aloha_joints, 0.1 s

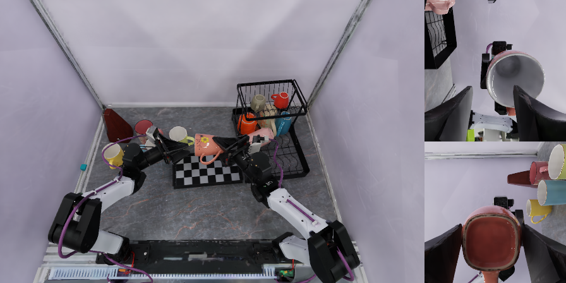R joints 28 72 38 32 -7 90, 337 -59 277, 82 58 -3, -2 -1 -100, 70. L joints -17 87 39 48 42 -91, 336 61 245, 52 -85 1, 2 3 100, 48. Camera -94 -40 981, 53 0 -85, 0 -100 0
[-0.289, 1.515, 0.687, 0.842, 0.741, -1.595, 0.55, 0.484, 1.255, 0.670, 0.556, -0.120, 1.566, 0.80]

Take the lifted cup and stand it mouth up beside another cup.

[-0.372, 1.579, 0.718, 0.887, 0.633, -1.619, 0.55, 0.484, 1.255, 0.670, 0.556, -0.120, 1.566, 0.54]
